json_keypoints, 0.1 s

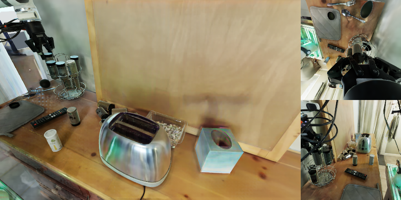R 529 272 250, -3 -25 -97, 98 19 -8, 44. Camera 81 -555 536, 74 34 -57, 45 -89 5
{"arm": {"points": [532.6, 302.4, 366.1, 497.8, 265.9, 252.5, 560.9, 278.0, 247.6]}}

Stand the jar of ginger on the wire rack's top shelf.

{"arm": {"points": [531.3, 301.3, 354.3, 517.6, 268.8, 238.9, 542.0, 273.4, 237.4]}}
